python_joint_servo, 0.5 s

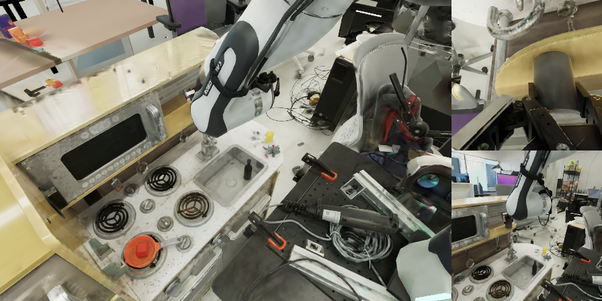R joints 20 38 -15 -120 21 197 1, 717 -7 286, 64 -14 -75, 22 98 0, 43. Camera 204 388 755, 46 -47 -75, -71 -70 0
arm.servo_j([0.343, 0.668, -0.268, -2.097, 0.365, 3.436, 0.024])
arm.gripper.move(0.043)

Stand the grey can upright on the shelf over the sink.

arm.servo_j([0.336, 0.674, -0.264, -2.085, 0.367, 3.430, 0.011])
arm.gripper.move(0.008)
